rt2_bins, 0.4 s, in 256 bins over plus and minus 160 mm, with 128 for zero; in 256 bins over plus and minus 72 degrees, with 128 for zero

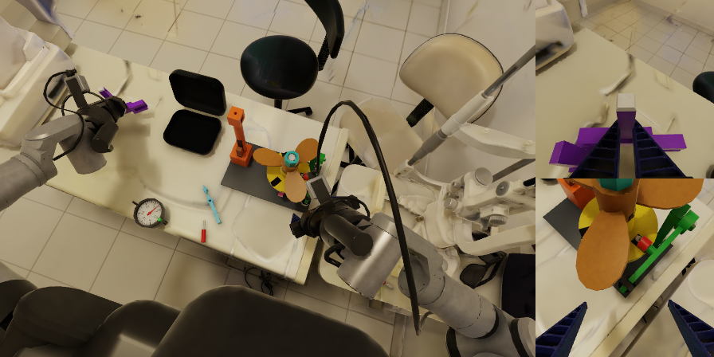R 354 -61 104, 42 37 -83, 68 -73 2, 103. L 491 599 89, 73 44 -52, 58 -81 12, 16. Camera 163 0 786, 32 10 -94, 31 -95 0

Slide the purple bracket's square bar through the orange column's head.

0 128 128 128 128 128 128 0 104 76 136 96 117 118 255
